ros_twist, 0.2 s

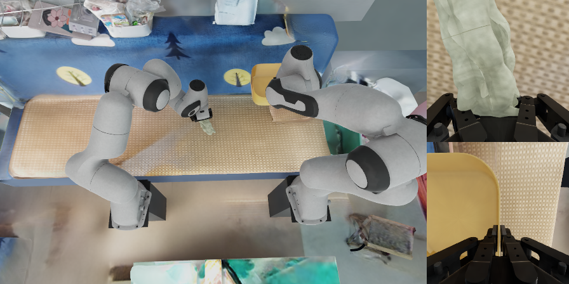R 370 -265 347, 8 1 -100, -100 -2 -8, 4. L 438 81 26, -1 -1 -100, -23 97 0, 0. Camera -224 28 1360, 36 -1 -93, -3 -100 0

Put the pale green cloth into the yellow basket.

right_twist: {linear: {x: -0.035, y: 0.078, z: -0.119}, angular: {x: 0.00, y: 0.00, z: 0.00}}
right_gripper: {position: 0.000}
left_twist: {linear: {x: -0.002, y: 0.004, z: 0.112}, angular: {x: 0.00, y: 0.00, z: 0.00}}
left_gripper: {position: 0.000}
